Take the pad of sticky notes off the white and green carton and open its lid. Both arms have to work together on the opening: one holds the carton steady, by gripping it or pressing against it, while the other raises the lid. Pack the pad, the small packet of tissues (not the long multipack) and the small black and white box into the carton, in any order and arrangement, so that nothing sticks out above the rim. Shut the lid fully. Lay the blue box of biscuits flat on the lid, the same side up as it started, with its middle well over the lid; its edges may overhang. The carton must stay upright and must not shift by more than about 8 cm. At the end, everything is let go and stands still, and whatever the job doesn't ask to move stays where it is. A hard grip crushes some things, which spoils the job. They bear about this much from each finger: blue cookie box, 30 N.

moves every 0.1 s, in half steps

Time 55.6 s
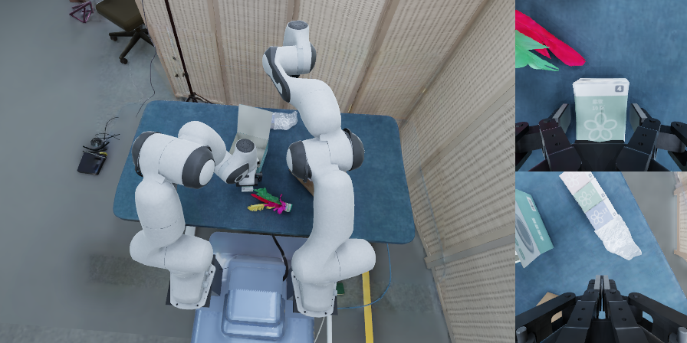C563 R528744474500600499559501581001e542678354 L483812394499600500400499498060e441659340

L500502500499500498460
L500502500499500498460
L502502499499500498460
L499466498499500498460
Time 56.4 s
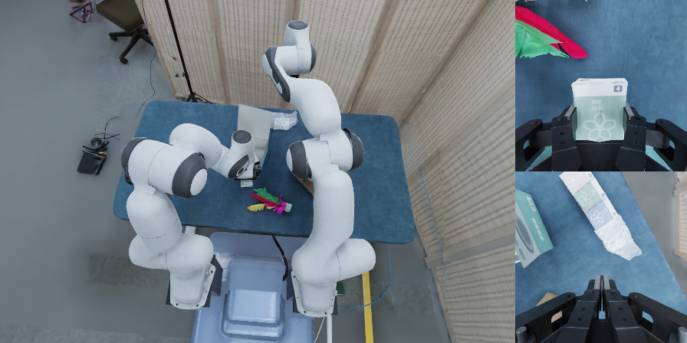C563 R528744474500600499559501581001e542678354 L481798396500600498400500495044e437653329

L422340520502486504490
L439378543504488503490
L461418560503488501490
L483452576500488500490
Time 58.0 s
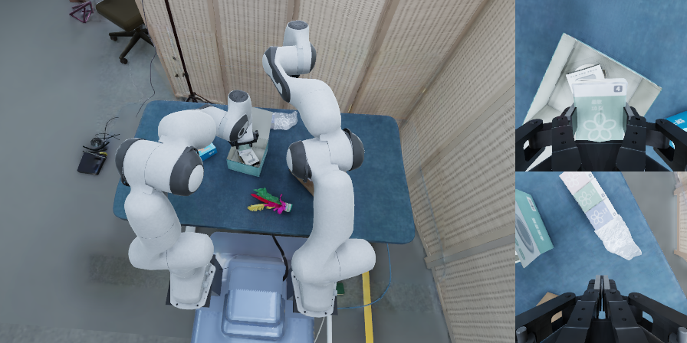C563 R528744474500600499559501581001e542678354 L481777424501600500402501480044e435654332

L520506535497496504490
L519506533497496504490
L517506534498496505490
L515506530500496504490
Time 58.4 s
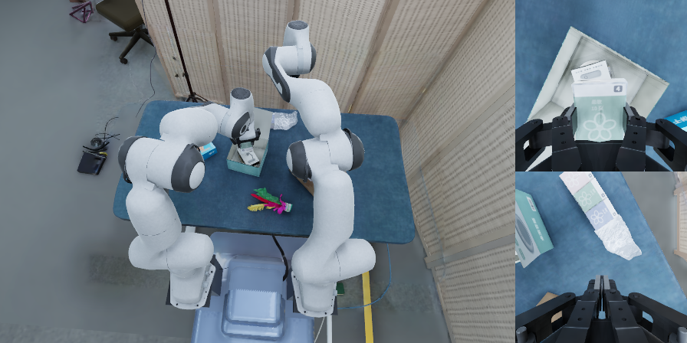C563 R528744474500600499559501581001e542678354 L482777426501600499402501479044e435655334

L513506525
L510506520
L506506517
L506504517
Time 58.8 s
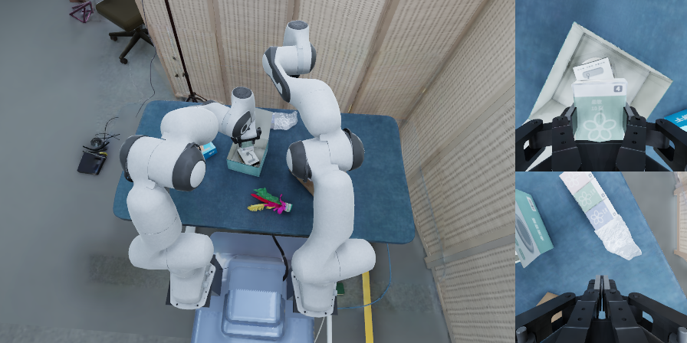C563 R528744474500600499559501581001e542678354 L483778428500600500402500478044e436656336

L507504514
L505504511
L503502505
hold
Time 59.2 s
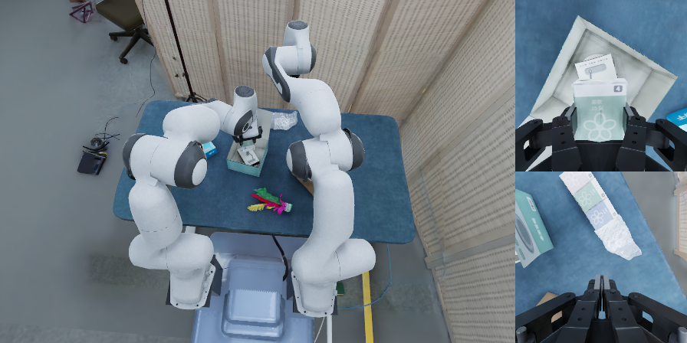C563 R528744474500600499559501581001e542678354 L484778430499600499403499478044e436657338

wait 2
L499498498
L498498496
L498498496
L498498496
L498498496
L498498496
L498498496
L499528498
R499500498 L500558500
L501570502
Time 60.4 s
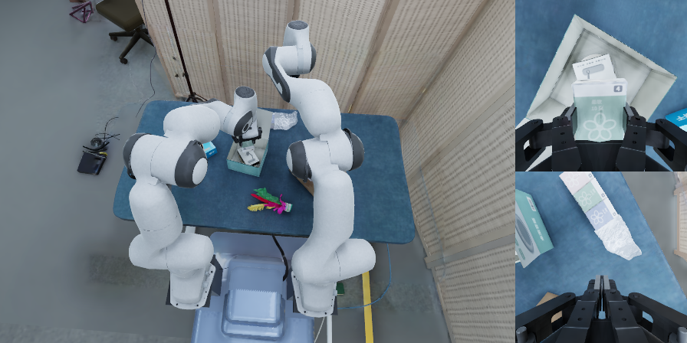C563 R528744474500600499559501581001e542678354 L483781430498600499403498478044e436658339

R497500499 L505592506
R496500497 L509604509
R496500497500498500499 L510594511
R493498495 L511582508
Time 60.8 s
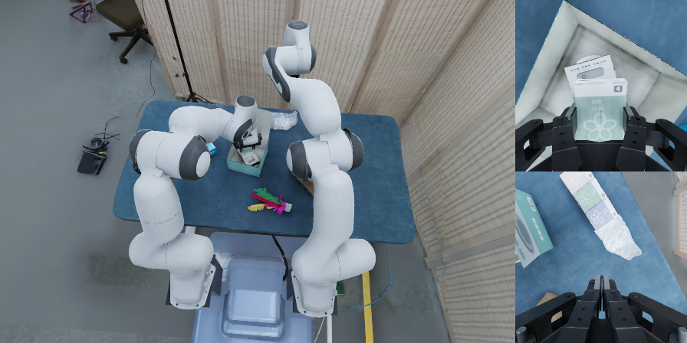C563 R528744474500600499559501581001e542678354 L483793429498600498402497478044e437663345

R490498494500496500499 L509566509
R485498492500494500499 L508548512
R484498490500494500499 L509536513
R480496488499492498499 L509524513503498496526
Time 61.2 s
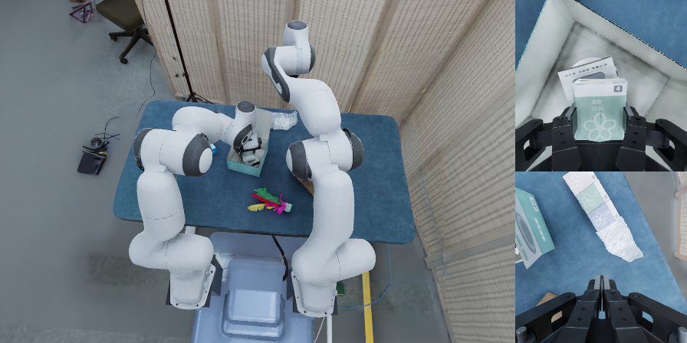C563 R527744474499600499557501582001e542678354 L483800429498600498402497478044e438665349

R479496486499492498499 L509518513503498496526
R478494484499492498499 L509514513503498496526
R477492482499490498499 L508512516504498498520
R481492481499490498499 L507482510505498497512
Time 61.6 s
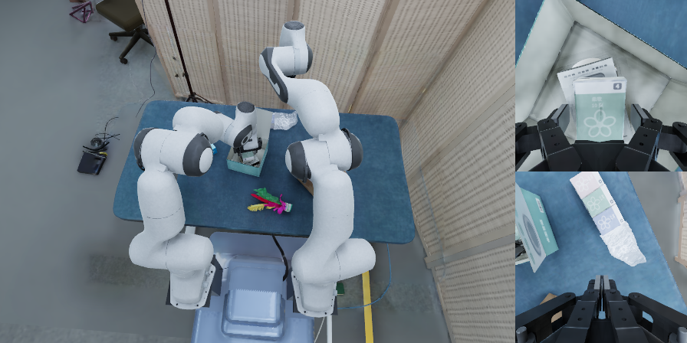C563 R523745473499600499553502585001e541678354 L483800429498600498403497478068e438666349

R482492478501490497499 L505452506
R484492477501492497499 L501424497
R489492479500494496499 L501424493
R486492478500492496499 L488414486498496496505
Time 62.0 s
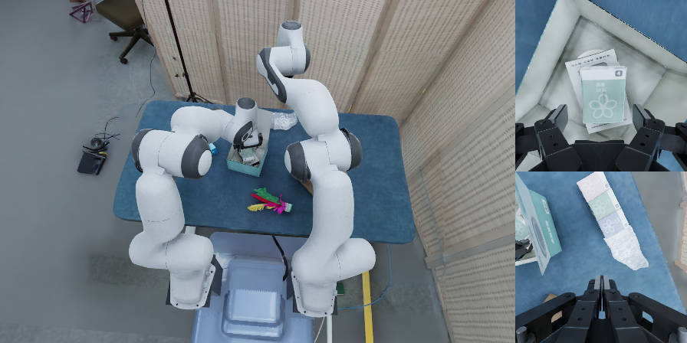C563 R521744472498600499550502586001e541678353 L484794431498600501403498478070e438664347

R485494476500490496499 L476410483495492496505
R485494474500490496499 L469416482493492495500
R484494472500490496499 L444442486492484493500
R484492472500490496499 L426470491491476491500
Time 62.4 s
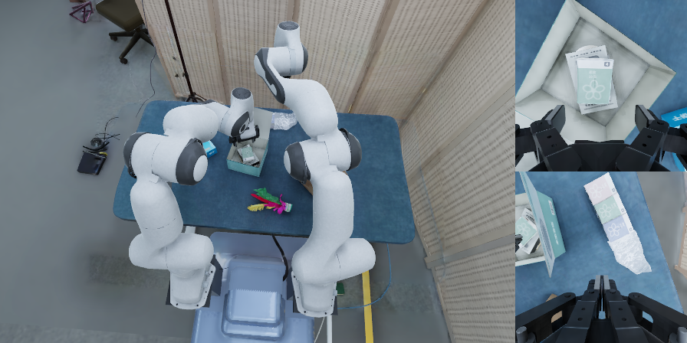C563 R518744471498600498547503588001e540677353 L480782432498600500404498472075e436659340

R484492472502490495499 L417494491490470489500
R484492472502488495499 L408508491490468489500
R484494472502488495499 L406512492490466489500
R482494473502488495499 L407512494492466488500
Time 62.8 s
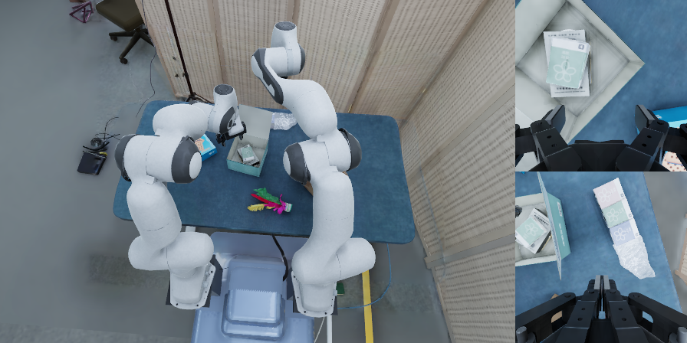C563 R515743469497600498542503591001e540676351 L466782434501600497410500457075e432658340

R488496477503490492499 L436506490493476490500
R488496477503490492499 L439506491495476489500
R486494478503488492499 L438506493495474489500
R485494476503486492499 L426508495492468488500
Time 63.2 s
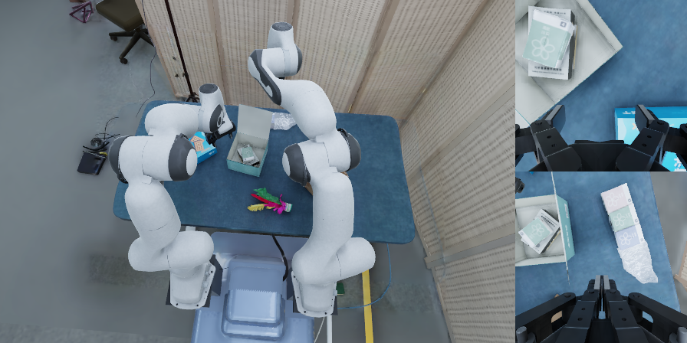C563 R511742467497600497537504593001e539675350 L453784436505600495418501443075e428658340

R492494480503490492499 L441506494495476489500
R475494473503482492499 L437508496493474490500
R458494463504474491499 L436512499493472490500
R441492456505468493499 L428514501492466488500
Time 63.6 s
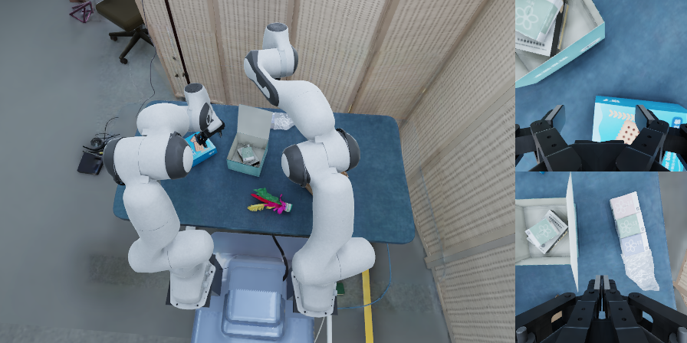C563 R505742465497600497529504596001e538674349 L442784436508599494426502432075e425658340

R456494462505474493499 L446512501495474489500
R475512481505482493499 L442514505494472488500
R495532503505486493499 L439514509494470488500
R505550518505488493499 L429514514491466487500
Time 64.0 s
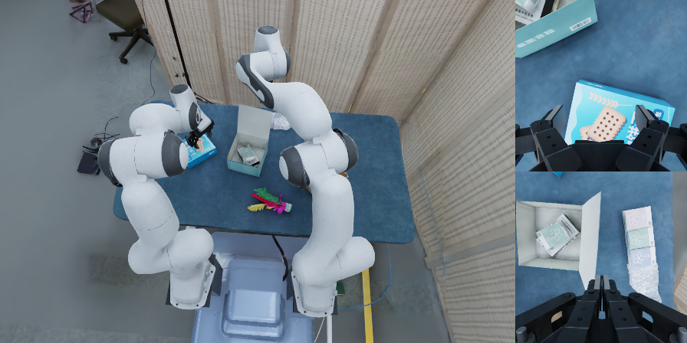C563 R499742461497600496520504598001e536673348 L432786437511599493435502424075e422659341

R507544519507490492499 L448512513492474488500
R504550507507494492499 L444512518494472488500
R501550493506496495499 L442512518494470488500
R496554479506496495499 L431514519494466488500
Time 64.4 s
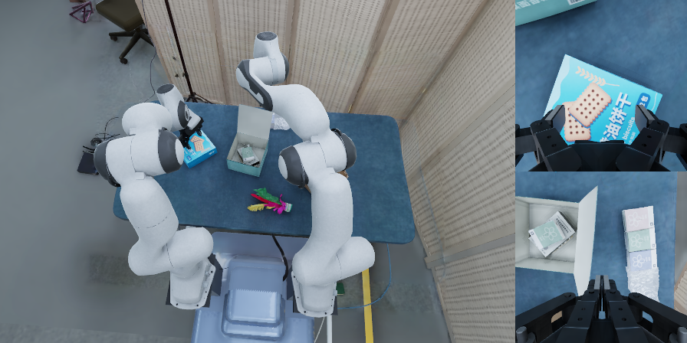C563 R499749463498600496518504598001e536675349 L421787438515599493446502416075e419660343

R499540480506496495499 L447512516495474489500
R495522460505498493499 L444512518494472488500
R492502441505498493499 L440512519494470488500
R487490421505498493499 L430514522493464486500
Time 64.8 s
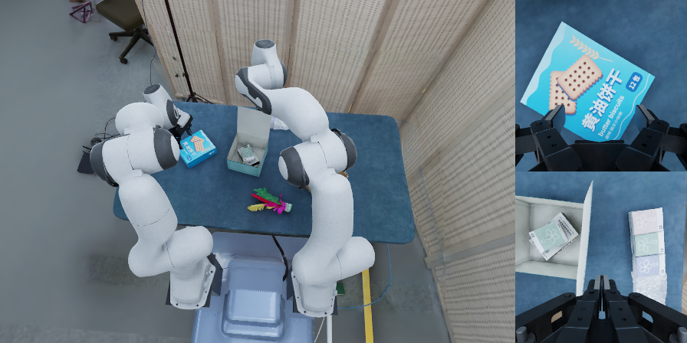C563 R497755460497600496517505599001e536674348 L410789440518598492458501409075e415662345

R492488432507500492499 L447512520495474487500
R491492426507502492499 L443514520495472487500
R491498421507502492499 L439514522495470487500
R491502412507502492499 L430514525495464487500
